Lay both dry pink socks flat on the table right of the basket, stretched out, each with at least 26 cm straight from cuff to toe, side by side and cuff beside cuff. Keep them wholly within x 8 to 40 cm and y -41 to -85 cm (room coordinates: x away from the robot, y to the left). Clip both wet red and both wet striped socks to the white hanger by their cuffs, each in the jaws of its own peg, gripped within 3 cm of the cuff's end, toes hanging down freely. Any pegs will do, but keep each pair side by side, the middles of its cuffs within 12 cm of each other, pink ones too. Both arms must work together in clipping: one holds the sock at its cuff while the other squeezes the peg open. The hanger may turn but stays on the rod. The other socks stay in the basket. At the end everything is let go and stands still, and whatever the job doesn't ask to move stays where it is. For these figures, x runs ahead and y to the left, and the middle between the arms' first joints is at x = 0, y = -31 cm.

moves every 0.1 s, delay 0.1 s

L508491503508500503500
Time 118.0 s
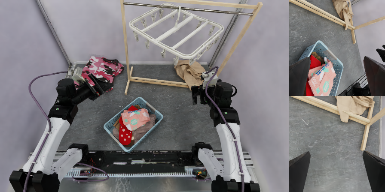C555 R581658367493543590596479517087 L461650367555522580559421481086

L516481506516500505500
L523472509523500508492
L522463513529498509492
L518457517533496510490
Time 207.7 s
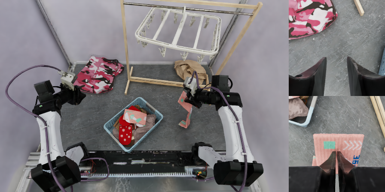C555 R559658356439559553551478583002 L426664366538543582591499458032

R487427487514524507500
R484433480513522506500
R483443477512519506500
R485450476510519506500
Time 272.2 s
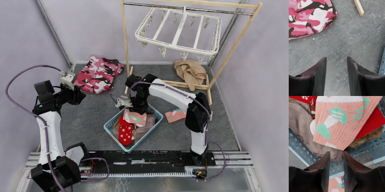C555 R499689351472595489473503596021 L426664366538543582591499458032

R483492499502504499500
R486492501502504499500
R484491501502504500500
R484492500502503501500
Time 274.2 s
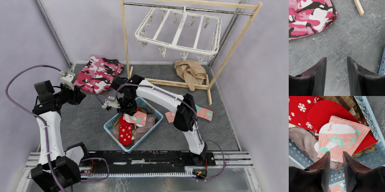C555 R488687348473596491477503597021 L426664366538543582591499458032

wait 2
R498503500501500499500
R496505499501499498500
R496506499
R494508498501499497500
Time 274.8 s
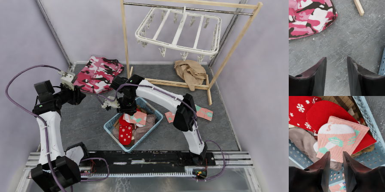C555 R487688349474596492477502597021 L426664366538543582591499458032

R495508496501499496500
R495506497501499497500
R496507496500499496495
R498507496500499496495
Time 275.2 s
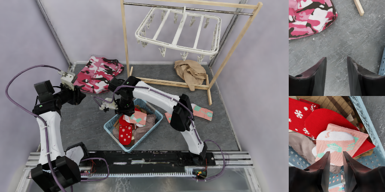C555 R485690348476597493476502597020 L426664366538543582591499458032

R498507497500499496500
R500509496500499496500
R501509496500499497500
R501508497
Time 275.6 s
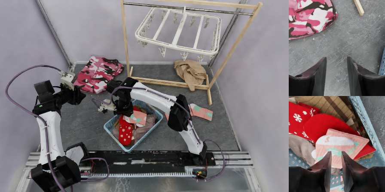C555 R484692348479597493475502597016 L426664366538543582591499458032

R502510497
R502513497
R502514497
R501515497
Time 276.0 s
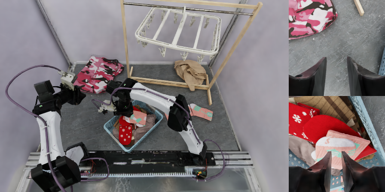C555 R485693348480598492475502597016 L426664366538543582591499458032

R500513498
R500513498
R500512498
R500512498
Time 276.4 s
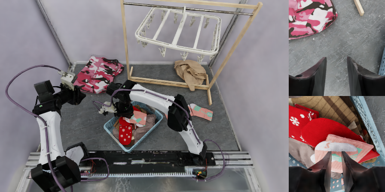C555 R485696348480598492475503597016 L426664366538543582591499458032

R500511498
R501513497
R500500500
R500500500
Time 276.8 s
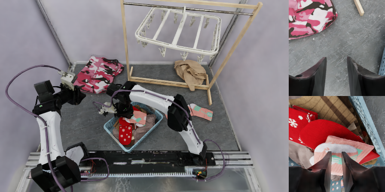C555 R484697348480598493475502597016 L426664366538543582591499458032

hold
hold
R503505498
R505507497
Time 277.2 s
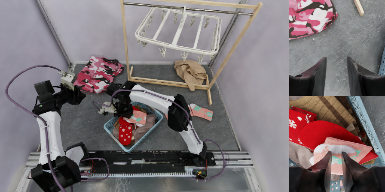C555 R484697349479598493475501597016 L426664366538543582591499458032

R505507497
R505507497499500499495
R505507497499500499495
R505506497499500499492
R505506496499500499494
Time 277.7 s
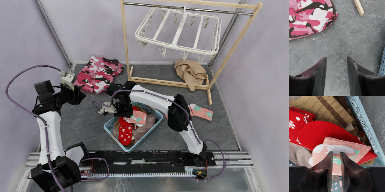C555 R484697349479598495476500597011 L426664366538543582591499458032

R506506495498500499495
R505505495498500499495
R504504496498500499495
R504504496498500498495
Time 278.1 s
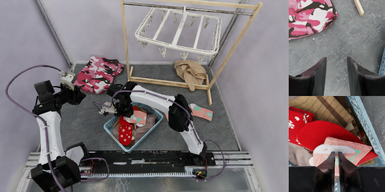C555 R484697349478598495476500597005 L426664366538543582591499458032

R504504496
R504504496498500498505
R504504496
R504504496
R504504496
R504503496
R504504496
R503503496
R503503496
R503494496497500500500
R503484496496499502500
R502473496493499509500
R501462496490499516500
R499452495487499523500
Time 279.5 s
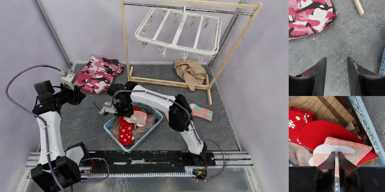C555 R484696348476597491476503597005 L426664366538543582591499458032

R499444498488499528500
R497439499489499531500
R493439500489499532500
R491438501489500533500
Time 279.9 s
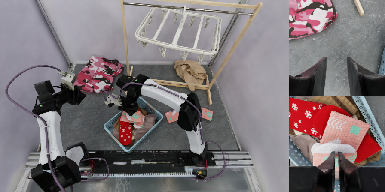C555 R487684347456588480478511597005 L426664366538543582591499458032

R492438502489501533500
R495439502490505532500
R497436501491508531500
R498437500493513530500
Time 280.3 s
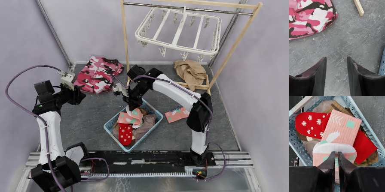C555 R488673348436572475482517597005 L426664366538543582591499458032

R499438501495516528500
R500442503497520526500
R500443506499522524500
R500445508500523523500
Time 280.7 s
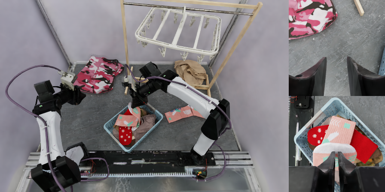C555 R491662346420558485496520598005 L426664366538543582591499458032

R501446510500525522500
R503447514501527521500
R505448516501528521500
R506447518502529520500
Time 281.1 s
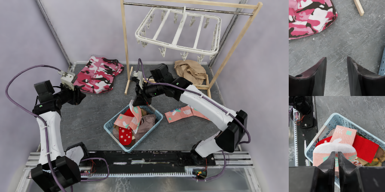C555 R494653344411546501514525596005 L426664366538543582591499458032

R506445518502530520500
R506440518503530519500
R506436517503531518500
R504425514503530515500
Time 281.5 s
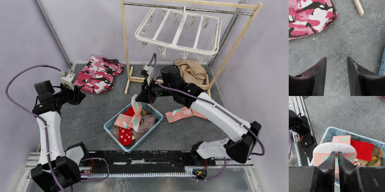C555 R497643346410537524535529589005 L426664366538543582591499458032

R504414514504530513500
R503423514505523511500
R512424511504523508500
R520436508500524502500
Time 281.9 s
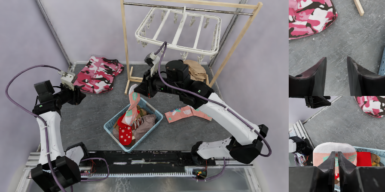C555 R497623347414527542549530582005 L426664366538543582591499458032

R531452502498523498500
R542465496498520498500
R553487492496519495500
R544493494497515496500
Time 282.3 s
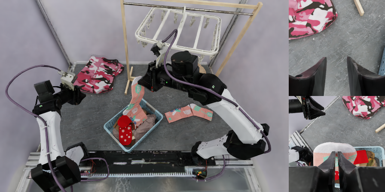C555 R504615345423534554564530571004 L426664366538543582591499458032

R543487492498513499500
R544485490499512500500
R549486488499512500500
R540482490501510502500
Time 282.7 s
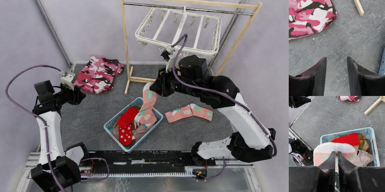C555 R516617341431544558572530563004 L426664366538543582591499458032

R541487490502510502500
R540492490501510502500
R544499490500511501500
R534499494501509501500
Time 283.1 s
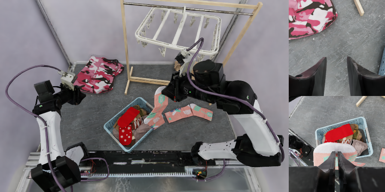C555 R527617336436545562576530557004 L426664366538543582591499458032

R527511499502508501500
R521521505504507503500
R517524508505506504500
R497507520510503509500
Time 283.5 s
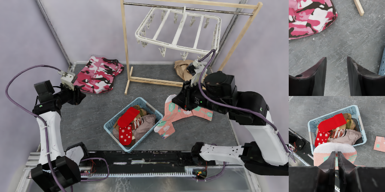C555 R537629332441551563580528552004 L426664366538543582591499458032

R476485530515499514500
R469476531516497514500
R465473532516496514500
R467469530517495514500
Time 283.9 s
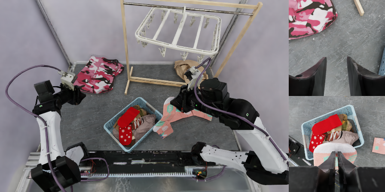C555 R533633337439545565579530554004 L426664366538543582591499458032

R468469530517496514500
R476471525515497512500
R479471522514498511500
R482470520514498511500
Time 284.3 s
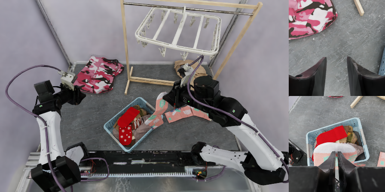C555 R527633343434538565575531559004 L426664366538543582591499458032

R484471519513498510500
R486473518513499509500
R487474517512499509500
R488475516511500508500
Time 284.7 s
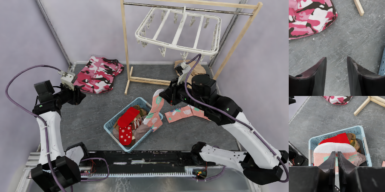C555 R523632346431533565572531561004 L426664366538543582591499458032

R489475516511500508500
R489474516511500508500
R491475515511500508500
R494475512510501507500
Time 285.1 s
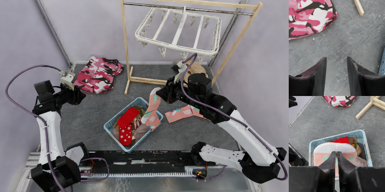C555 R520633348429531564571531563004 L426664366538543582591499458032

R497474510510501507500
R498475510509501506500
R498476509509501506500
R499477509508502505500
